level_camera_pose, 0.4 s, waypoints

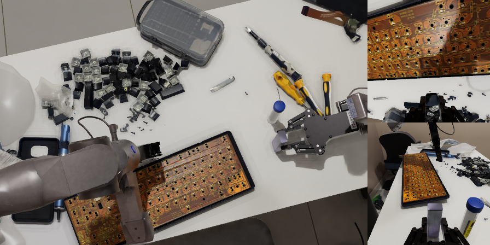R 198 1029 253, -94 28 -20, -21 0 98, 23. L -74 1013 228, 18 94 30, -96 23 -15, 22. Camera 1076, 0 96 27, 100 0 0
R550757313406528480479500598023 L481753307518594530404523485022

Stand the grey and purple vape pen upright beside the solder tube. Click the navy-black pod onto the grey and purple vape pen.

R550757313406528480479500598000 L495749308538591515420540455000
